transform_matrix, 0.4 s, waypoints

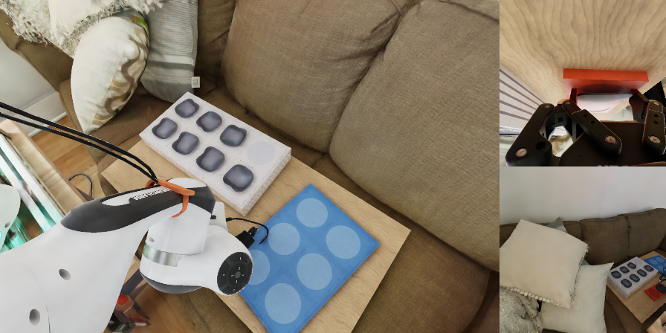R 265 -186 209, -2 71 -71, -100 -3 0, 72. Camera 278 -518 880, 30 42 -86, 70 -71 -11
matrix: 0.019 -1.000 -0.018 0.265 -0.705 -0.026 0.708 -0.186 -0.709 -0.001 -0.705 0.209; gripper: 0.072

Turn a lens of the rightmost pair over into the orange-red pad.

matrix: 0.014 -1.000 -0.012 0.270 -0.710 -0.018 0.704 -0.184 -0.704 -0.001 -0.710 0.211; gripper: 0.033
